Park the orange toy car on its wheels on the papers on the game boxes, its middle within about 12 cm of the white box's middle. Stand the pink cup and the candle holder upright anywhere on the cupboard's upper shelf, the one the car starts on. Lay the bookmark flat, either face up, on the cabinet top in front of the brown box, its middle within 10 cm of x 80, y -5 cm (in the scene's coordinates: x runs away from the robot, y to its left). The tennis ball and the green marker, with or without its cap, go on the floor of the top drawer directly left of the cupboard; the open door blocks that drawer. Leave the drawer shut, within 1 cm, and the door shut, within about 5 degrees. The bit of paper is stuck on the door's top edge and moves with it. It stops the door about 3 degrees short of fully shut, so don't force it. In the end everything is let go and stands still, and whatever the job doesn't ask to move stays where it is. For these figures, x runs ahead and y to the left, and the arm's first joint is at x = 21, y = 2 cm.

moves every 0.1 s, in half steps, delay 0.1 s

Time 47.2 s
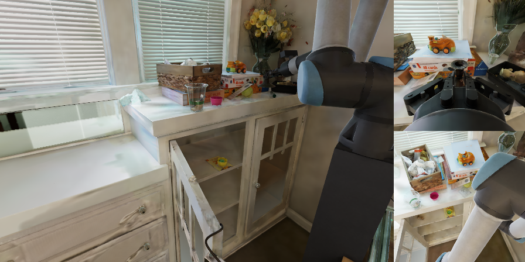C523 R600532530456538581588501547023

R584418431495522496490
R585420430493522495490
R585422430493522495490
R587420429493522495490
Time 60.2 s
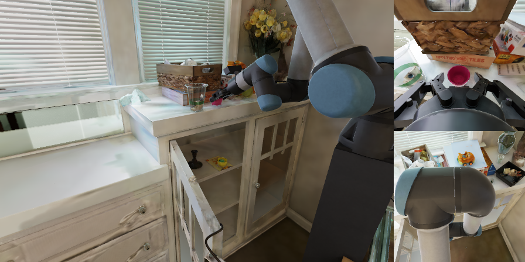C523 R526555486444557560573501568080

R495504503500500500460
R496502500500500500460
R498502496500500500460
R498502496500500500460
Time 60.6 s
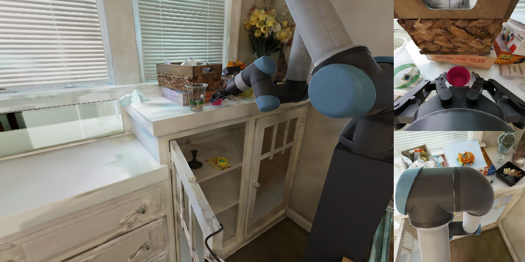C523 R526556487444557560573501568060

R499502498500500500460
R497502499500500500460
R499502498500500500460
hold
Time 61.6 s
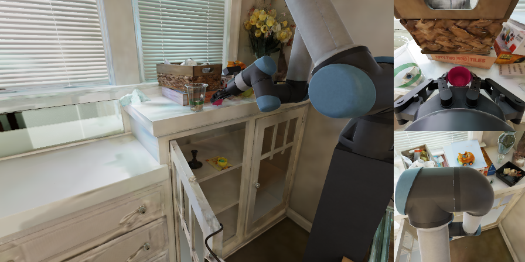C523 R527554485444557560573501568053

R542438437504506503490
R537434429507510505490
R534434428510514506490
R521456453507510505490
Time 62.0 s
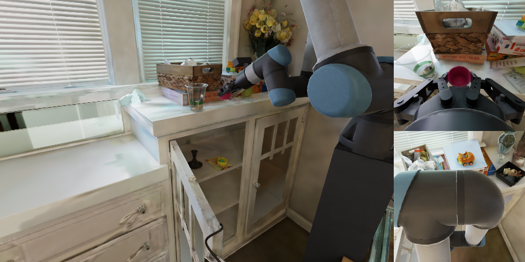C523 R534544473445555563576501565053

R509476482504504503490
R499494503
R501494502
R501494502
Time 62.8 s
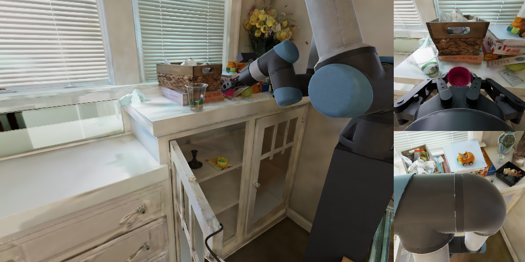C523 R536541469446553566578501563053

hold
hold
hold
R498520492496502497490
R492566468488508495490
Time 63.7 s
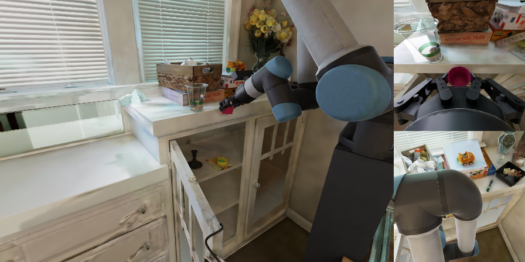C523 R535562457456564563583503555053

R521598419488512486490
R511546460495506494490
R502514487
hold
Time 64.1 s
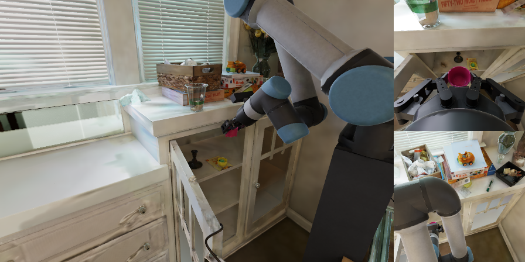C523 R537578444465571561587501549053

R502504499
R502504499
R501504497
hold
hold
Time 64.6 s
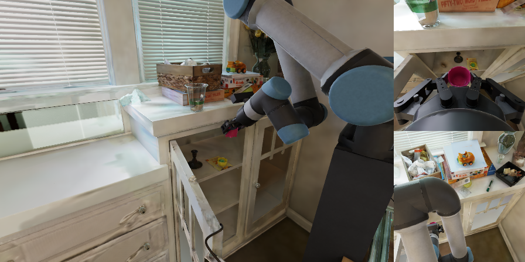C523 R537578444465571562587501549053

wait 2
R497506506
R484524522502498499490
R466548543503498501490
R449576563504498503490
R438598575505498504490
R429618585507496505490
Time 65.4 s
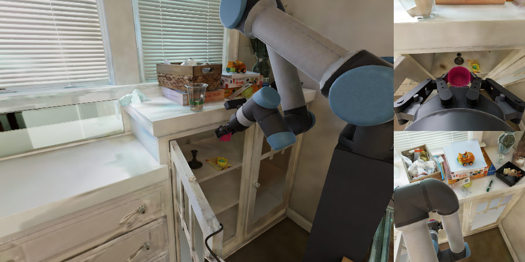C523 R531588452464569563587501550053

R425632589509496504490
R425640589509496504490
R428644583507496505490
R433644576507496505490
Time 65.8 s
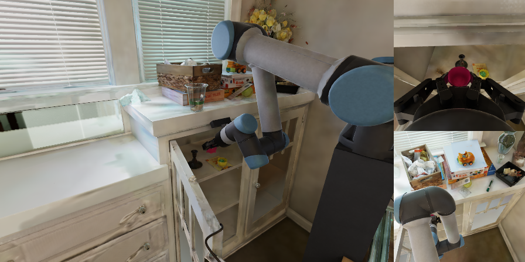C523 R517612469460564566586500552053

R440640566507496505490
R448628556508496503490
R458612545506496503490
R468592533505498502490
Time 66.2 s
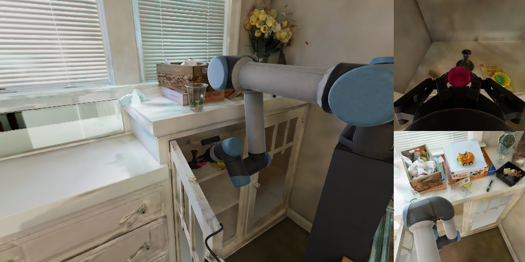C523 R507636481456559568584500554053

R475570522
R486544512503500501490
R494520505
R498506501
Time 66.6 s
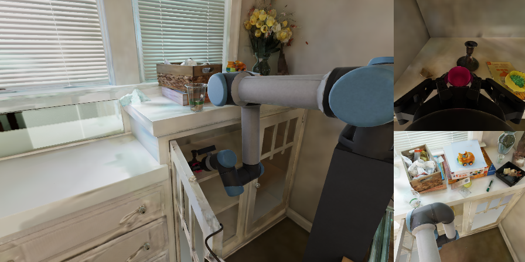C523 R503648485455557569584500554053

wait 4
R500508500
R500516500
R500518500
R500514500
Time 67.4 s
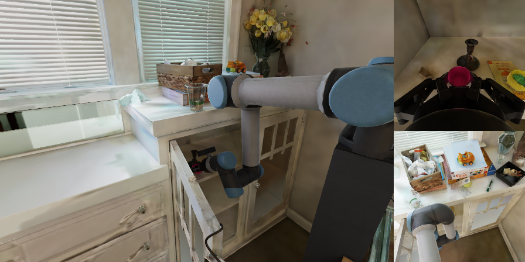C523 R503649485455557569584500554053

R500508500
R500508500
R500504500500500500522
R499504498500500500522
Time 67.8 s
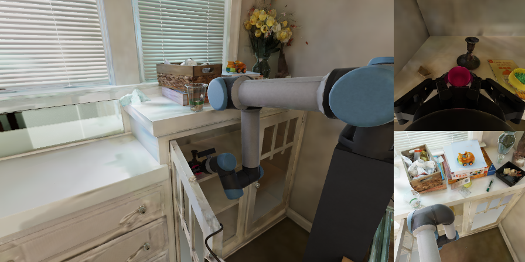C523 R503651485455557569584500554053

R501502497500500500522
R502500499500500500517
R502500499500500500506
hold
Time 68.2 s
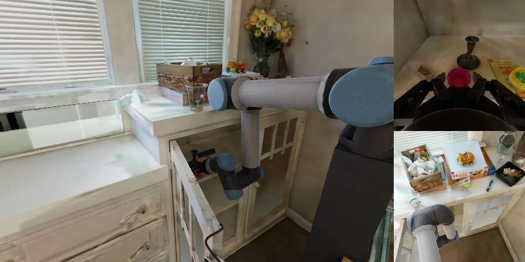C523 R503651485455557569584500554074

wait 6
R512474480
R526448459
R543420439496504497500
R548410436494510497500
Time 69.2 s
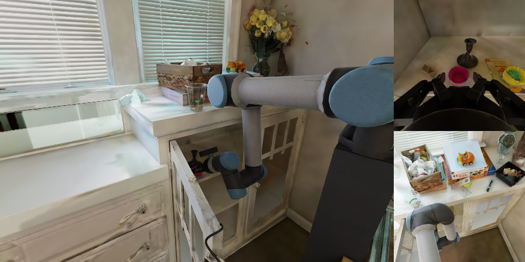C523 R506646480456557569584500554074

R550404431490516494485
R545402431488520495485
R526400425488524495470
R510396425488526495483
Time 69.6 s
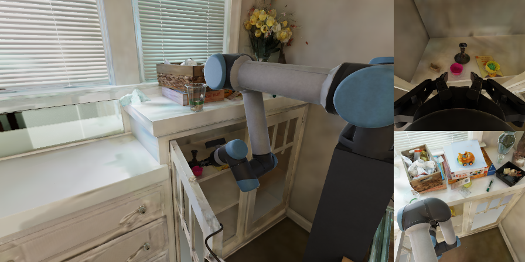C523 R515630467465564569589500545060

R486396422491526496471
R475396423492524497484
R459400422495524498471
R454402425493522499484
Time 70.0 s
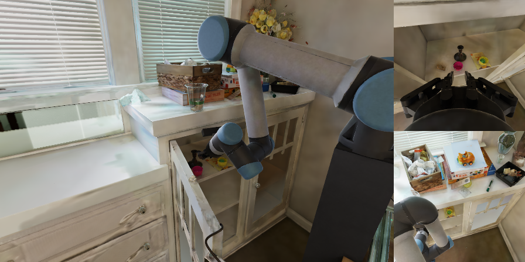C523 R514612453478569569595500530031

R443404426495522498470
R440406428496522500484
R432408430496522500485
R428410432496522502500
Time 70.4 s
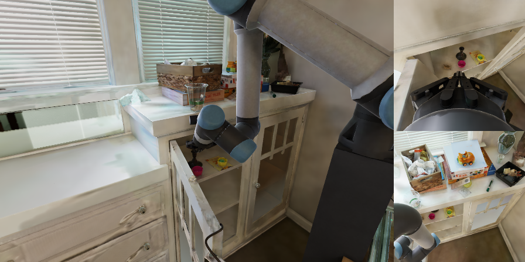C523 R504596439489572569599499516002

R424412432496520502500
R422414433498520501500
R418414434498520501499
R416414435498520501499
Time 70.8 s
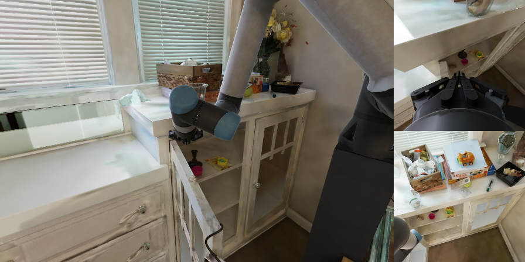C523 R491581427499574568600499503001

R415416436499520503499
R415416436499520503499
R442444458499512503499
R475470482
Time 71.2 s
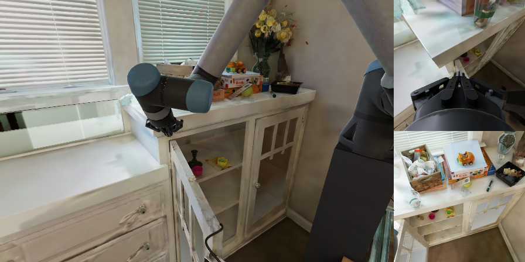C523 R477568416507574567599499490001

R497492499
R497492499
R497494499
R497494499
R497494499
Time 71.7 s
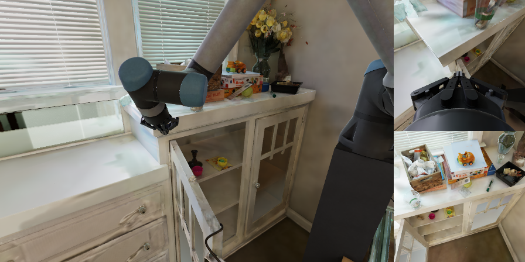C523 R475566415507574566599500489001

R497496499
hold
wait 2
R500536487498504501499
R505618457496512502499
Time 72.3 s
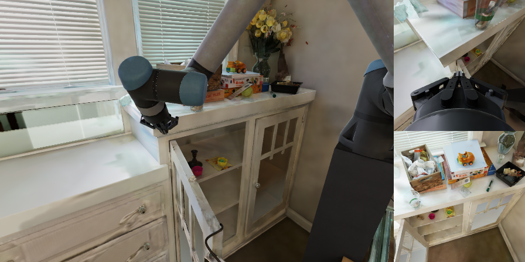C523 R475566414507575566599500489001

R517692430494518501499
R524684433496518500499
R519602463497510499499
R507532487
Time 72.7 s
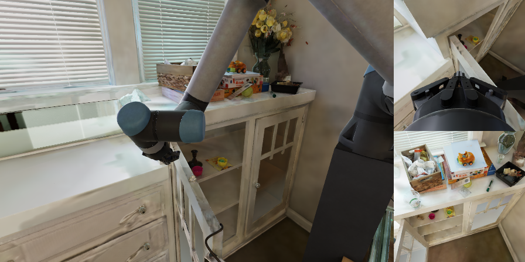C523 R477593404513576563598501480001

R502506499
R502506499
R502506499
R504506498
R502506499
R503504501
hold
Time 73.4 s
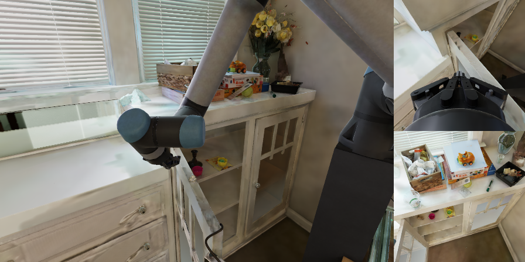C523 R478595404513576563598501479001

hold
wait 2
R512502505
R523502509
R532500510500502500499
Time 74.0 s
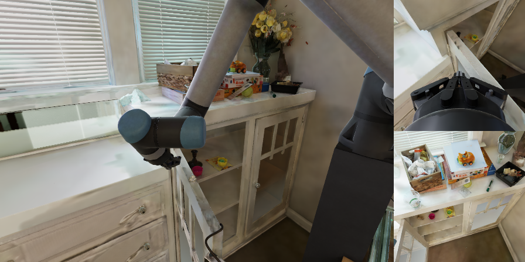C523 R479596404513576563598500479001

R525496509
R523494510500498500499
R524494512500494500499
R530494514500492500499
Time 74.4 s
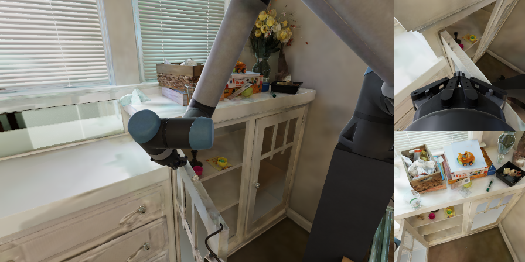C523 R484596405513576563598500480001

R530492514501490502499
R523492510501492502499
R523492513501492502499
R524494515500492500499
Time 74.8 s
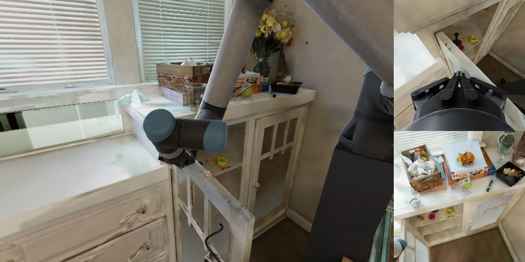C523 R489596407510576564599500485001

R527494517500490500499
R527492517500490500499
R522492516501494502499
R521492518501494502499
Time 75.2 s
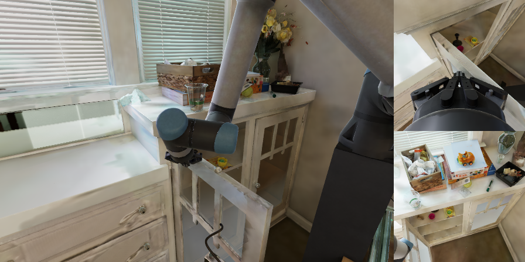C523 R494596409506577564600500491001

R519494519501492502499
R524494524500490500499
R525496523500490500499
R522498520500492500499
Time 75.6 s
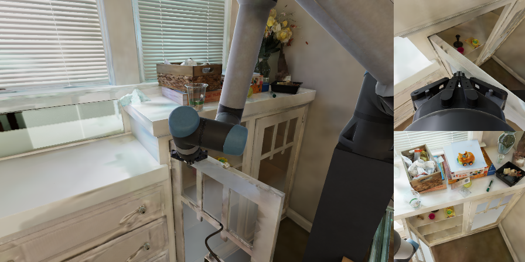C523 R498595413502577564600500496001

R520498521500492500499
R521500523500492500499
R525500525502492499499
R525500525502492499499
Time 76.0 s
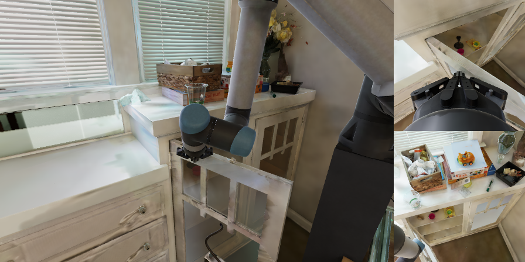C523 R502595416498576564600501502001

R520500521500492500499
R517500525499492498499
R518502526499492498499
R518502531500492500499
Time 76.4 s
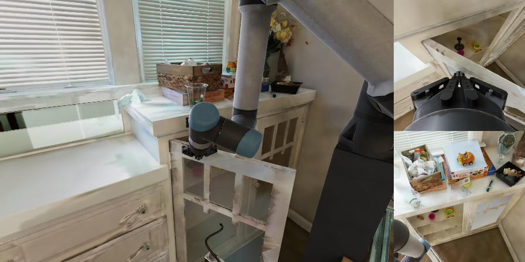C523 R505595420495576564600500507001

R520502530500490500499
R516500526500492500499
R516500526501492497499
R513500529500492500499
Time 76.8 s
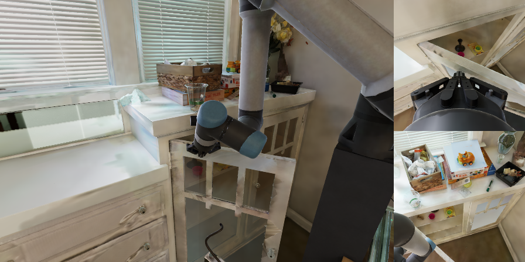C523 R508595425491576564599501513001

R515502533500490500499
R515502533500490500499
R512502527500492500499
R509500527500492500499
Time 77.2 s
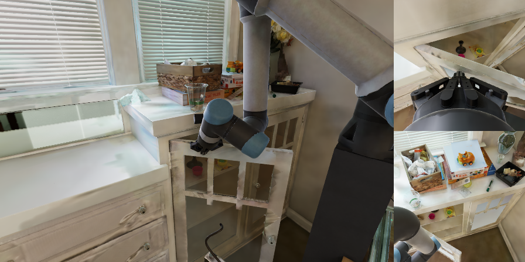C523 R510595430487576563598501519001

R507500530500492500499
R509500534501492497499
R507502535499492498499
R507502530500492500499
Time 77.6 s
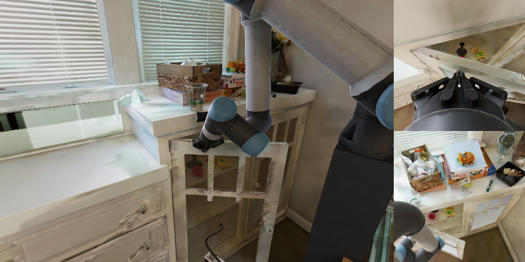C523 R511595436484576563597500524001

R504502529500492500499
R502500530500492500499
R502500533500492500499
R501500536500492500499
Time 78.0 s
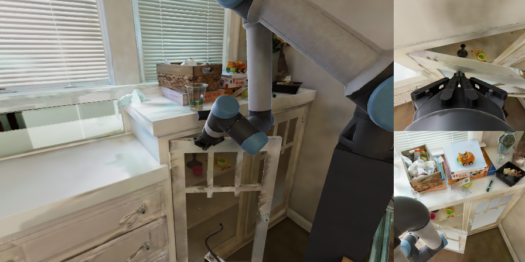C523 R512595441481576561596500529001

R501500531502492499499
R499500532500492500499
R496500531500492500499
R494500535500492500499
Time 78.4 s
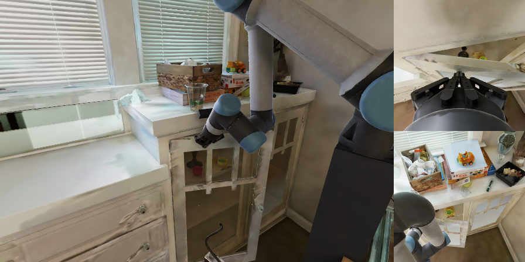C523 R511595446477576560594500535001

R494500535500490500499
R494500532500492500499
R493500531500492500499
R492500531500492500499
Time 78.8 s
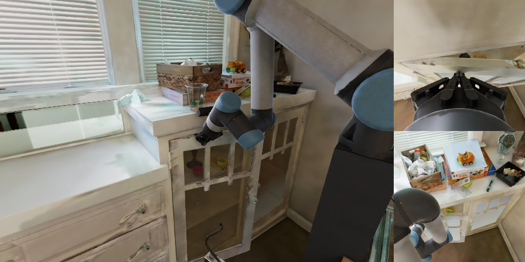C523 R510595452474577559592500540001

R492500524500494500499
R494500519500496500499
R496500514502496499499
R498500513
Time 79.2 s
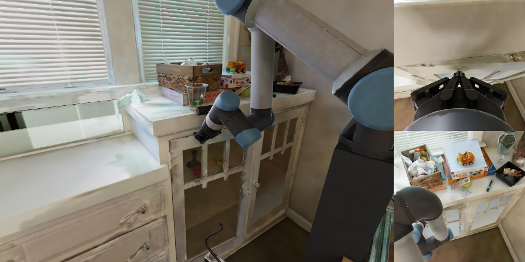C523 R509595456472576558590500543001

R498500510
R498500505
R498500505
R500470466506504503514
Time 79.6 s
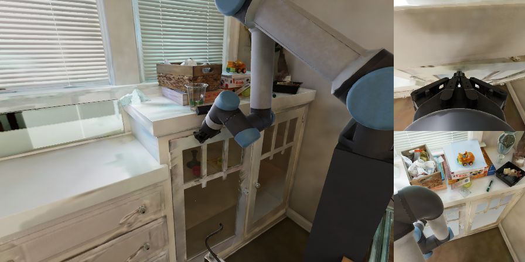C523 R508595457471576558590500544001

R500440430512510505508
R496418398517516507531
R490418399518518509520
R486418396521518509540
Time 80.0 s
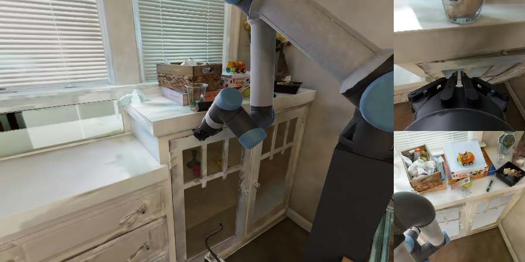C523 R508586445473571565592500538016

R486418396523518509534
R491446435514512504524
R497474472505504502512
R499496503
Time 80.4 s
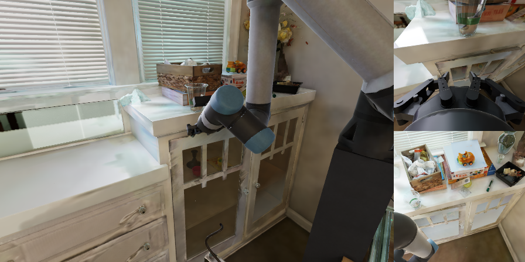C523 R506575429477563574596500530055

R498494501
R500496500
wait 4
R489508501
R461534498497496499500
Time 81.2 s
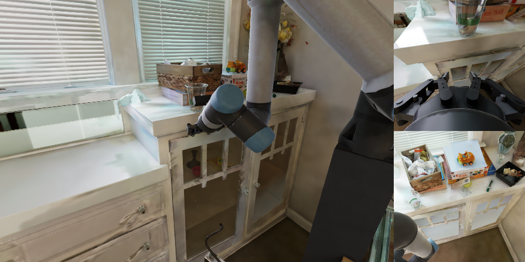C523 R506574429477563574595500530055

R420574494494490497500
R386616485487482493500
R364650477484478490500
R354674466481476490500
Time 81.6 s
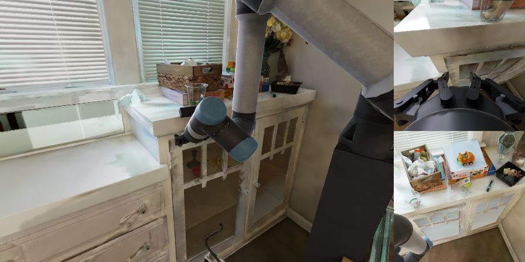C523 R491588428473567570593499537055

R352688455481474490500
R363696445481474490500
R379692437481474490500
R400678435481476490500
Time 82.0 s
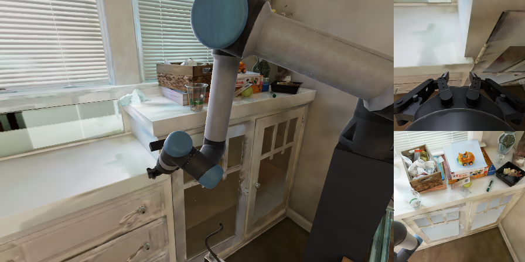C523 R464620421467576557586499551055

R425654438484480490500
R449622450487484493500
R472580465493490495500
R491542482496494497500
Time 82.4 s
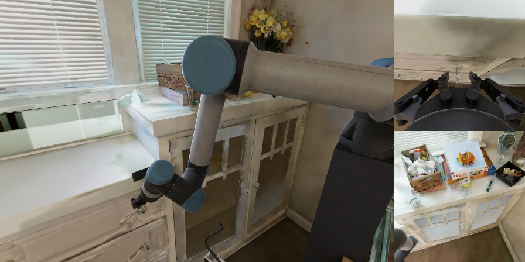C523 R451645411465582545580501561055

R503518492
R504510495
R505508497
R505508497
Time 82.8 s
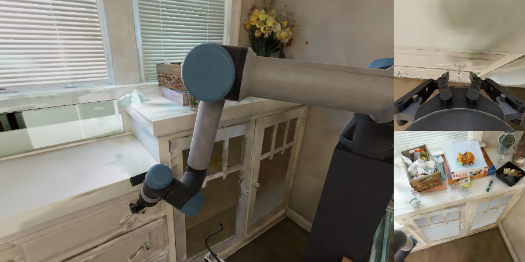C523 R449648410464582544579501562055

R505508497
R504506498
R502504499
hold
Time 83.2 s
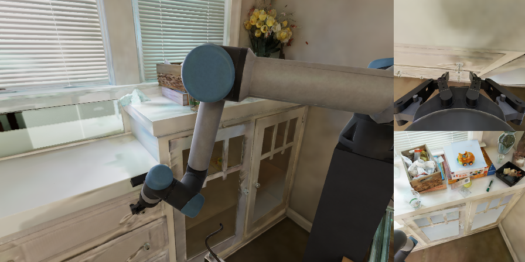C523 R450649410465583544579501562055

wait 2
R497508504500500500494
R495514507500500500494
R491518509500500500494
R491516509
